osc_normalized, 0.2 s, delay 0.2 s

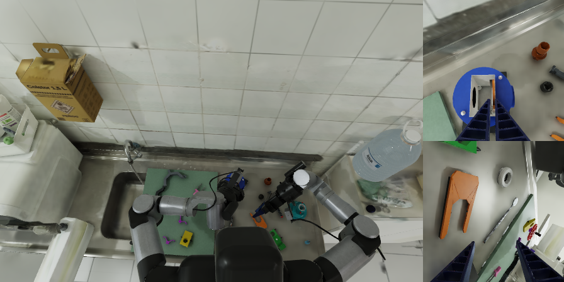R 272 -146 73, -41 63 -66, -56 40 73, 57. L 401 -63 119, 60 -40 -70, -56 -83 0, 9. Camera 58 50 1170, 48 0 -88, -2 -100 -1

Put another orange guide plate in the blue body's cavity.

[-0.015, 0.009, -0.009, -0.060, 0.038, 0.005, -0.11, -0.010, 0.017, 0.063, 0.000, 0.000, 0.000, 0.84]
